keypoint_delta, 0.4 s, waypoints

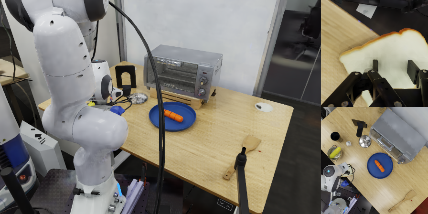R -246 714 854, 1 100 -7, -100 1 -2, 51. Camera 736, 0 56 83, 100 0 0

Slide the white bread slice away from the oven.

R486503501477499494522499495
